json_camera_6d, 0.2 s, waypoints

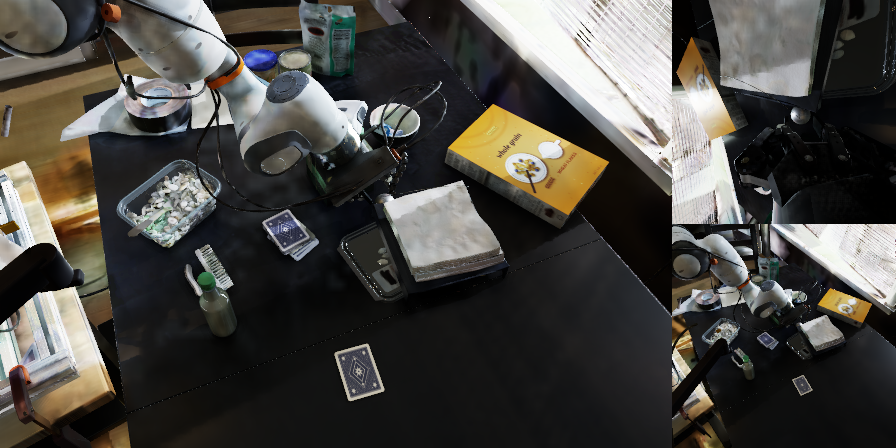R 87 -66 1049, 48 43 77, -81 55 20, 47. Camera 844, -1 -61 -79
{"arm": {"position": [0.087, -0.066, 1.049], "rotation": [0.338, 0.717, -0.610, -0.810, 0.552, 0.199], "gripper": 0.047}}

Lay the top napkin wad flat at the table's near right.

{"arm": {"position": [0.064, -0.073, 1.014], "rotation": [0.353, 0.723, -0.594, -0.882, 0.468, 0.046], "gripper": 0.006}}
